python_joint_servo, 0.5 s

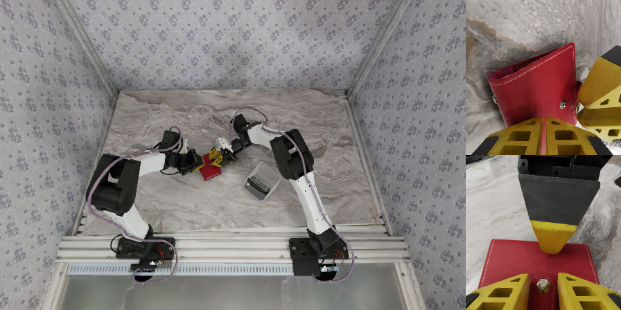R joints 31 141 101 -36 -68 -80, 337 79 36, -40 84 -36, 89 45 8, 20. L joints -16 97 45 -9 34 -42, 321 126 31, 25 -63 -74, 22 -71 67, 0. Camera -167 -1 955, 50 0 -87, 0 -100 0
right.servo_j([0.535, 2.462, 1.770, -0.637, -1.190, -1.398])
right.gripper.move(0.020)
left.servo_j([-0.278, 1.701, 0.790, -0.149, 0.586, -0.732])
left.gripper.move(0.000)

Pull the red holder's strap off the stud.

right.servo_j([0.453, 2.554, 1.947, -1.039, -1.211, -1.655])
right.gripper.move(0.018)
left.servo_j([-0.268, 1.712, 0.788, -0.214, 0.562, -0.715])
